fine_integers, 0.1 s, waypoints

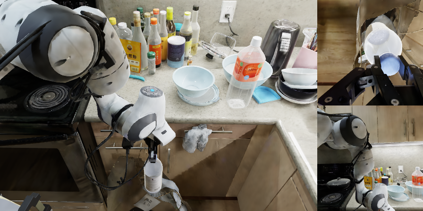R 513 -165 -119, -2 1 -100, 94 33 -2, 32. Camera 33 -372 655, 68 26 -68, 35 -94 0
51327,-16522,-11949,-18015,-25445,112,3212

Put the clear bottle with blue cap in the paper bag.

52052,-16437,-18601,-18119,-25672,93,0
